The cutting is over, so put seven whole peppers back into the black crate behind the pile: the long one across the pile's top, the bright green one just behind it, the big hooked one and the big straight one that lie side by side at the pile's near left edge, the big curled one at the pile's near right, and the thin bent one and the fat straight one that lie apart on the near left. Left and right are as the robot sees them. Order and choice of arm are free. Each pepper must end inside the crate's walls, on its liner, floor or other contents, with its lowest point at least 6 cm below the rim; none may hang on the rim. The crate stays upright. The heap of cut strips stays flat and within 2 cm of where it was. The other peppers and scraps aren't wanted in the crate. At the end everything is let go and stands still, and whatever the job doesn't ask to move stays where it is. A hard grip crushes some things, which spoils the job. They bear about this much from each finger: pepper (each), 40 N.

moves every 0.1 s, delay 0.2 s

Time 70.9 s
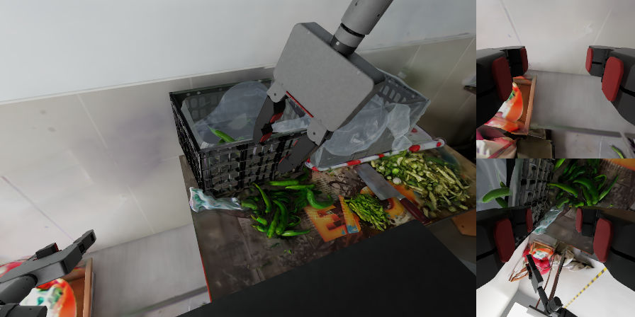C545 R526603357475596513566526429087e613489311 L344708347471568568593502537106e395635205 E480546

R516536498501474495505
R515540502501474495505
R514542504501474495505e494515521
R513542505501474495510e491515520
R513542504501474495500
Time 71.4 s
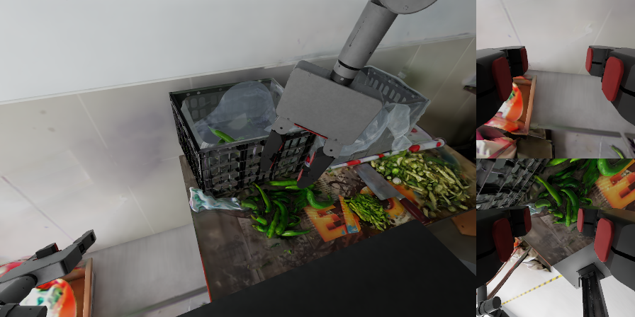C545 R535622356480598504593520469100e615498322 L344708347471568568593502537106e395635205 E480546

R513542504501474495505
R511543503501478495514
R509543503501483496500
R505542502501491498500
R502540501
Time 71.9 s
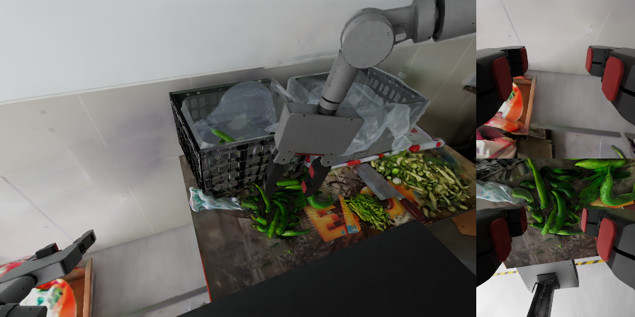C545 R541644358488599499599512510106e611506331 L344708347471568568593502537106e395635205 E480546

R501529500
R500519500
R500509500
R500502501
hold
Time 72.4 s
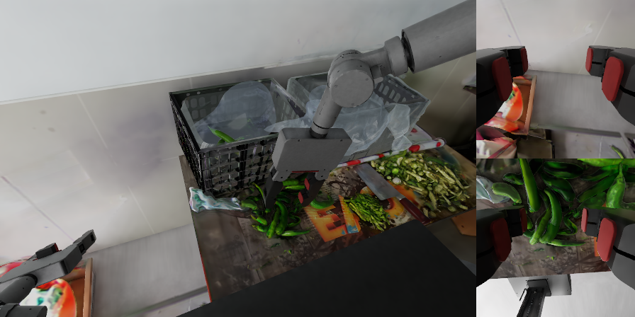C545 R541657358489599500599511512106e608512336 L344708347471568568593502537106e395635205 E480546

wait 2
R501503500500499500495
R501507501500498500495
R501508501500498500495
R501508501500498500495
R500509501500499500495
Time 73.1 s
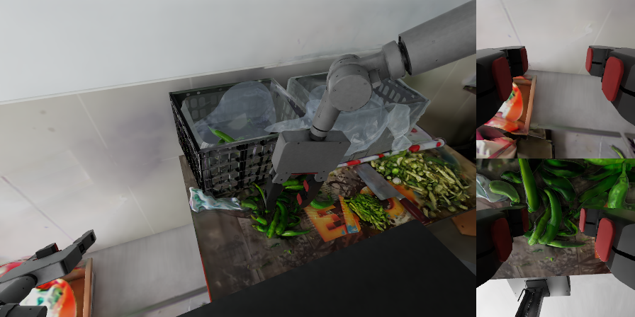C545 R542660358489599499598511514098e607513337 L344708347471568568593502537106e395635205 E480546

R500509500500500500495
R500509500500500500495
R500509500500500500495
R500508500500500500495
R500507501500500500495
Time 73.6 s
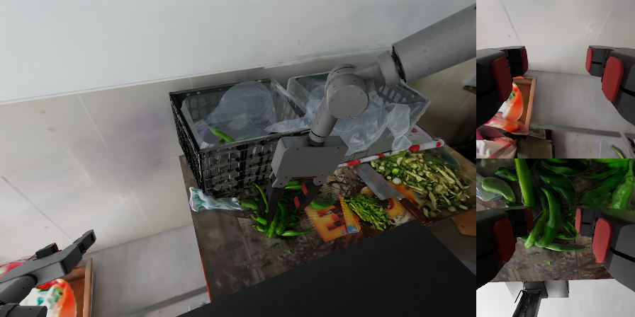C545 R542664358489599499598511515065e606515338 L344708347471568568593502537106e395635205 E480546

R500506500500500500495
R500505500500500500495
R500505501500500500495
R500505500
R500505500500500500495
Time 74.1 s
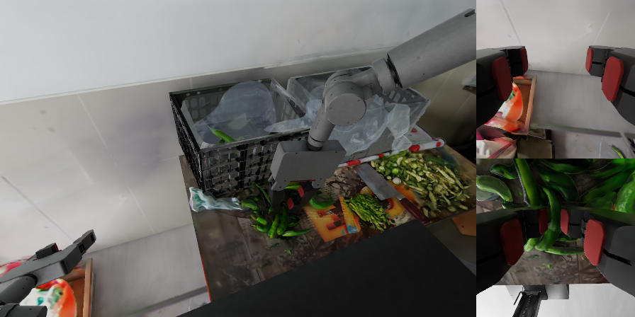C545 R542667358489599498598511516067e605516339 L344708347471568568593502537106e395635205 E480546

R500505500500500500495
R501504500500500500495
R500503500500500500495
R503504500500501500495
R502503500500501500495
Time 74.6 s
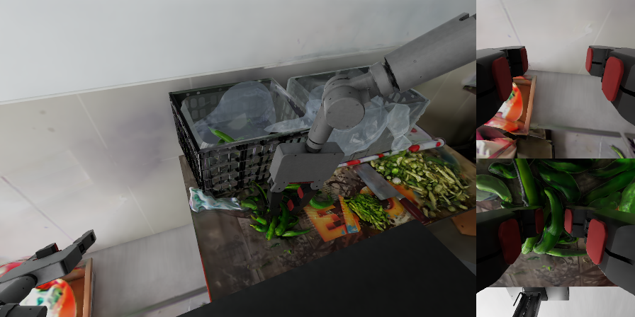C545 R541669358488599499598512516059e605517340 L344708347471568568593502537106e395635205 E480546

R501503500500500500496
R500502500500500500495
R500502501500500500496
R500502501500500500495
R500502500500500500495
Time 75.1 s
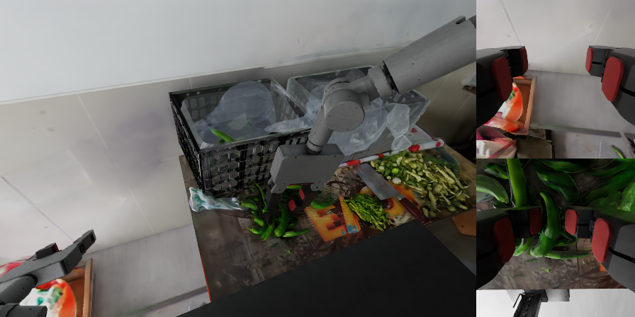C545 R541671358488599499598512515016e604518340 L344708347471568568593502537106e395635205 E480546

R500501500500500500495
R500501500500500500496
hold
hold
R500500501500500500509
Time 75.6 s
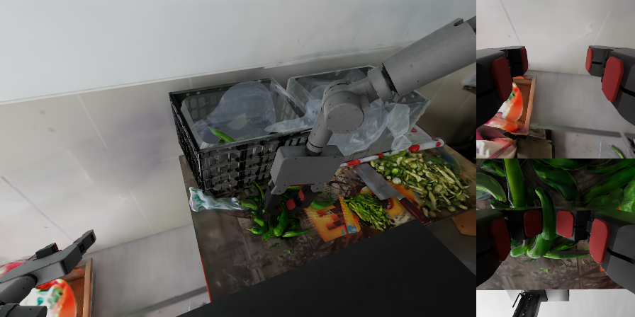C545 R542672358488599498598512515002e604518340 L344708347471568568593502537106e395635205 E480546

hold
R500499500
R500497500
R500495500
R500492500
R500490500
R500490500
R500490501
